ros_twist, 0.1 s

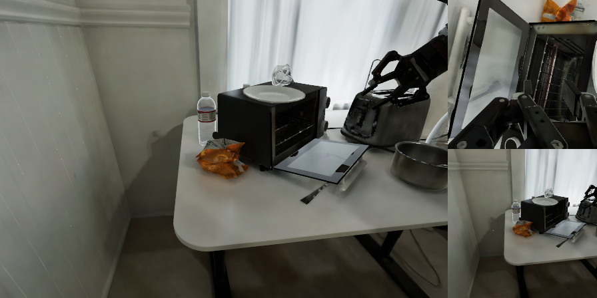R 478 214 228, 30 64 -71, 42 57 70, 37. Camera 18 666 366, 87 -16 -46, -18 -98 1

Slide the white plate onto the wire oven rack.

twist: {linear: {x: 0.069, y: 0.152, z: 0.015}, angular: {x: 0.52, y: -0.49, z: -0.24}}
gripper: {position: 0.039}
